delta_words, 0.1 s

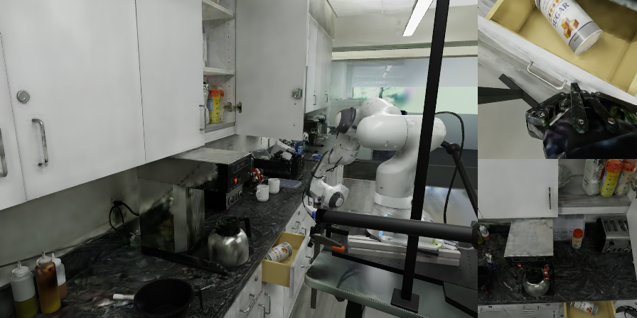R 365 774 1470, -47 88 -11, -11 6 99, 0. Camera 699, 0 22 98, 100 0 0

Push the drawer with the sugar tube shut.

R left 56 down 11 away 29 cw 6 tipleft 5 close 1
